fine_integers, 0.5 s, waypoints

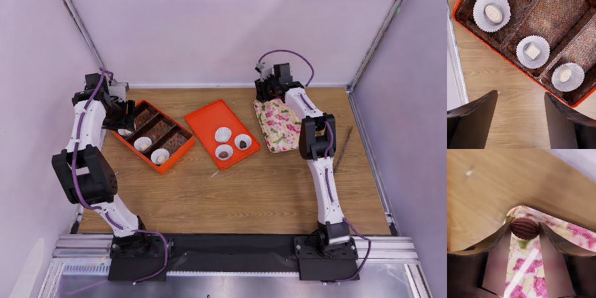R 640 -132 68, 65 44 -62, 56 -83 -1, 35. L 380 391 181, 47 -2 -88, -5 -100 0, 60. Camera -192 11 952, 53 2 -85, 1 -100 -2
64014,-13191,6850,-25069,-7607,-12047,3517,38041,39086,18128,30387,-813,7543,5966

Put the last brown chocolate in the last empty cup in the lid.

48632,2062,11280,-23681,-12744,-8669,2954,38036,39083,18123,30387,-815,7523,5986
